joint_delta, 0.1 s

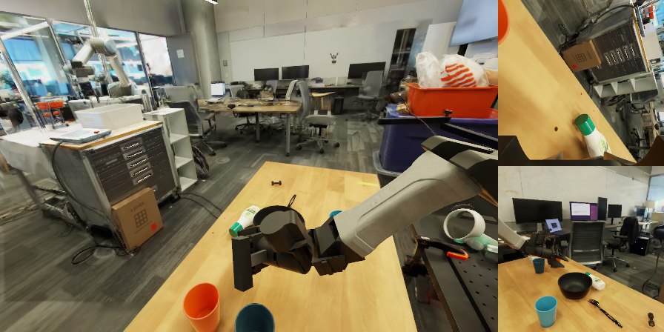R joints 16 150 102 21 28 -53, 634 72 100, 89 -23 -40, 25 -48 84, 48. Camera 445 433 519, 41 -81 -43, -90 -42 -6

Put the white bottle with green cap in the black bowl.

R469584605503444362501
